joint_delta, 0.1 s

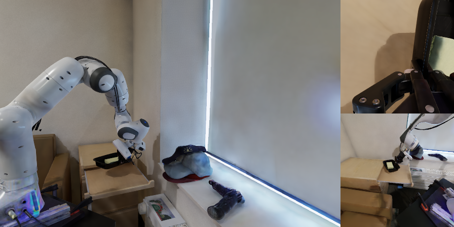R joints -35 45 31 -113 26 145 -30, 595 56 43, 3 59 -81, 9 80 59, 12. Camera -373 -812 524, 88 46 -13, 47 -88 2

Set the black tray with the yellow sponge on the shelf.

R451474508457505504452501
